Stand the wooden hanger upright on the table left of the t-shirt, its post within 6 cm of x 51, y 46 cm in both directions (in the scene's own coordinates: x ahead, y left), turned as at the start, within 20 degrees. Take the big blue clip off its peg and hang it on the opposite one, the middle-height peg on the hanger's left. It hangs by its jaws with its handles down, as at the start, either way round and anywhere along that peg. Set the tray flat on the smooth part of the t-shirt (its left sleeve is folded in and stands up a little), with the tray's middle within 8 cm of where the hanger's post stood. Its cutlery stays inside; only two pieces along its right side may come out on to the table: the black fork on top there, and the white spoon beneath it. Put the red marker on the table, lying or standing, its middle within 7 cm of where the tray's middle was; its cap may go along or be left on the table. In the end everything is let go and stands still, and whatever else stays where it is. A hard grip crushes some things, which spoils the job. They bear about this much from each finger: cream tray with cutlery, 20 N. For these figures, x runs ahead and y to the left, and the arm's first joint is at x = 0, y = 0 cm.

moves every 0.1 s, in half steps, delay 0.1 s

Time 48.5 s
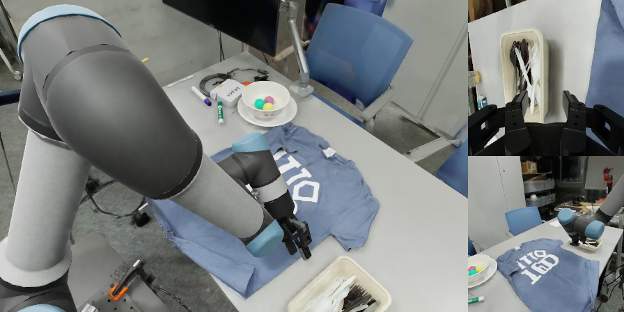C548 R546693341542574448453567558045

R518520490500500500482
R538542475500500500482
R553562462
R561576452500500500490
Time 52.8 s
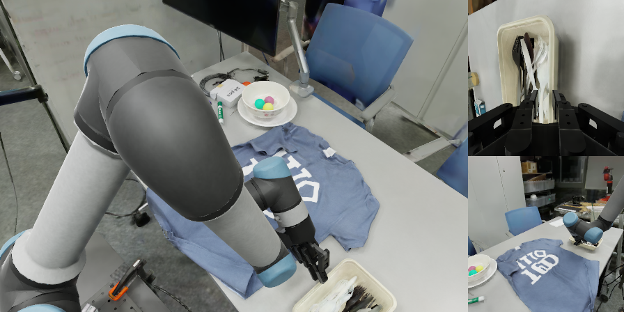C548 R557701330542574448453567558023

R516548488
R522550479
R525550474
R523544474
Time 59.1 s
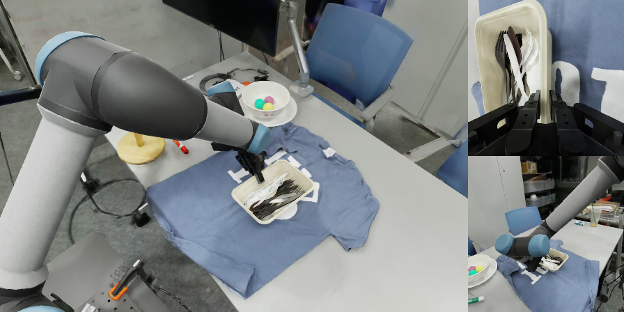C548 R526709409540577451451563560012

R500504502500500500515
R502504502500500500508
hold
hold
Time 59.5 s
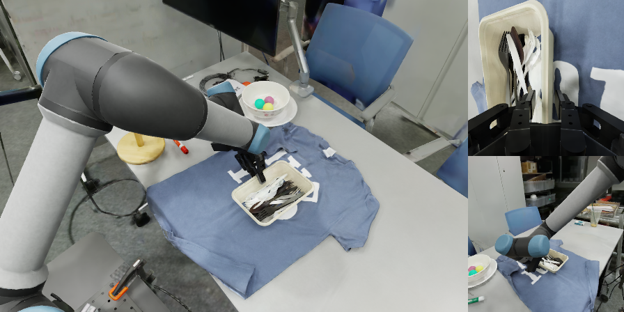C548 R526710409540577451451563560026

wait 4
R495488505
R490478510
R475450528
R461424546502498502500
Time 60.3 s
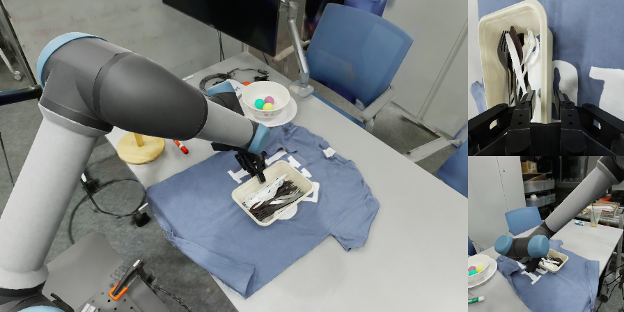C548 R526709410540577450451563560026

R437422559508478510523
R417426570515460519523
R389444580525430531523
R366460587534406542523
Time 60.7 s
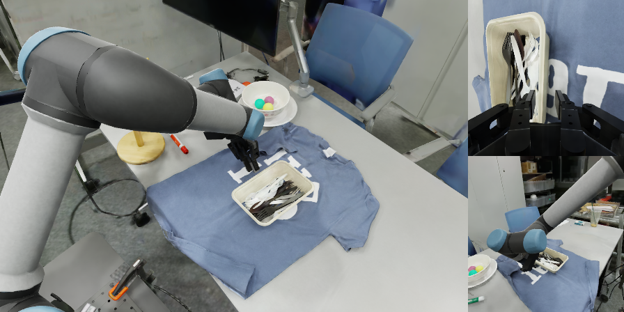C548 R520702416540580455444560558030

R346472591539388549516
R335478596543376554500
R327480598545370556500
R323480597547366555500
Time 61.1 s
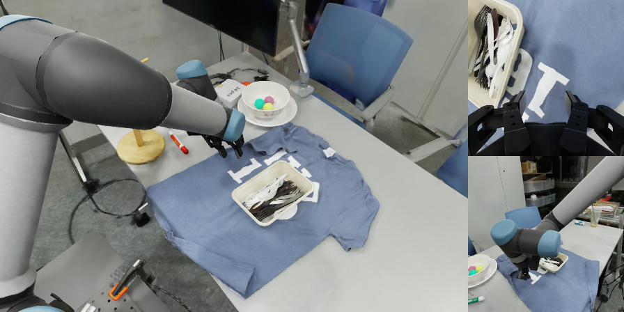C548 R503699427535592485414538535050

R323478597547366557500
R322478595549368557500
R337478585544380552500
R353480576541392546500
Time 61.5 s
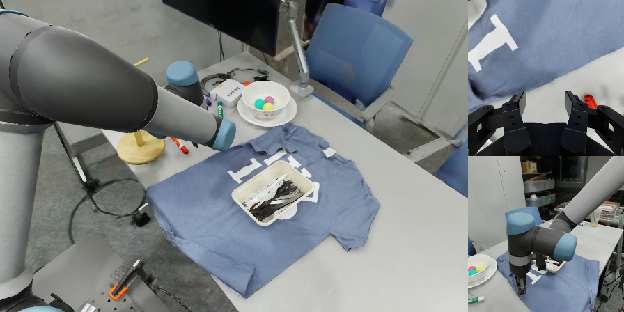C548 R482698439510598516402512487050

R385482556533416536500
R413484542524436527500
R444490527516460517500
R469494515508476510500
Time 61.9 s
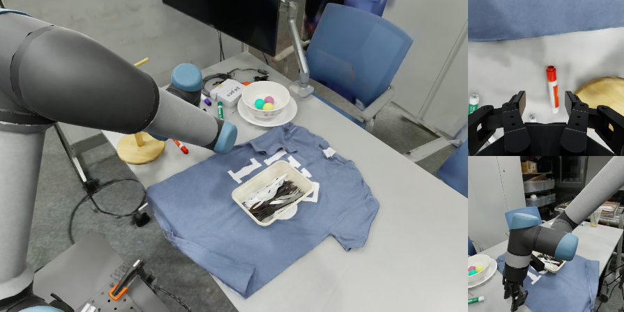C548 R467696447485594530413501451050

R483496508505488505500
R492498502503494503500
R496500501
hold
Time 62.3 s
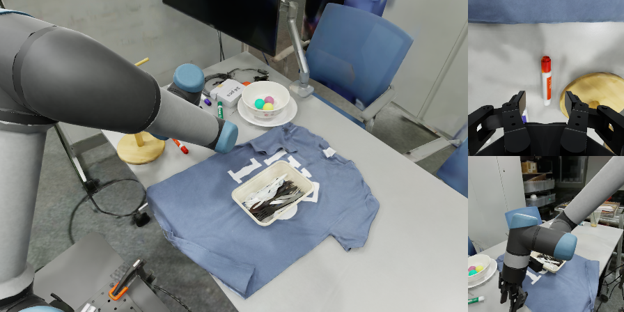C548 R464695448480593531417500445050

hold
hold
hold
R497514503498500500492
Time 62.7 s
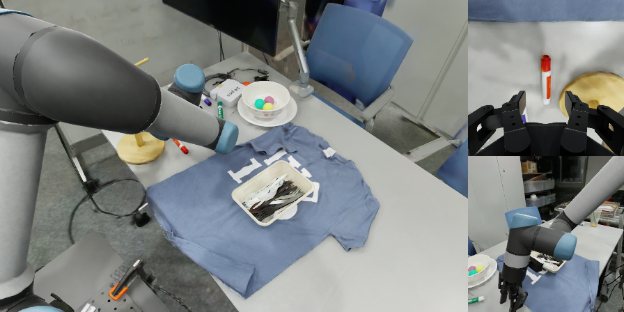C548 R464695448479593532417500444050

R493526508498500500492
R484554520498498500492
R476580530500496500490
R473592537
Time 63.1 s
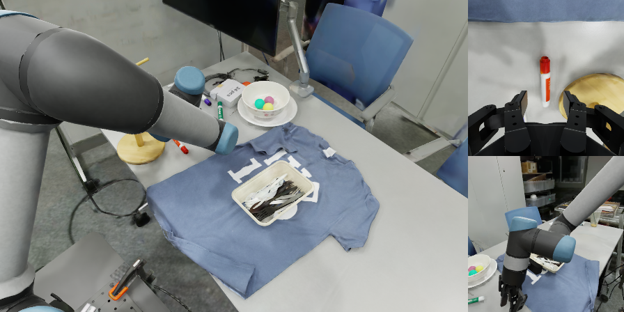C548 R463698449478593531417499444044

R473596537
R476582532
R481566527
R486548521
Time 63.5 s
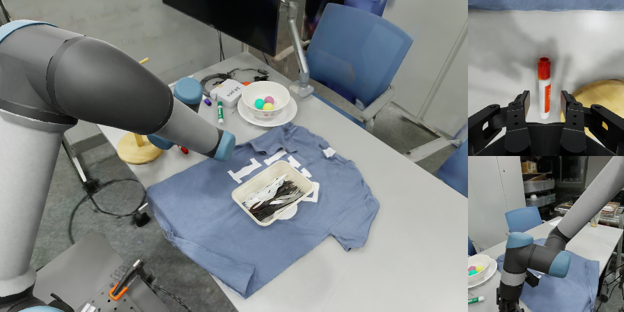C548 R460709453478593531418499443040

R489536517
R494522511
R496512509
R497506507
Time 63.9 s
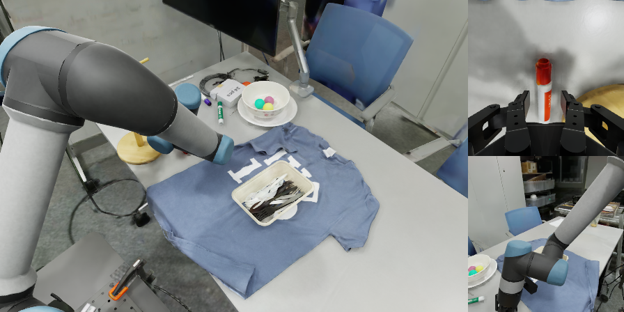C548 R459715454478593531418499443040

R499502504
R499498504500500498460
R500496502500500498460
R500496502500500498460
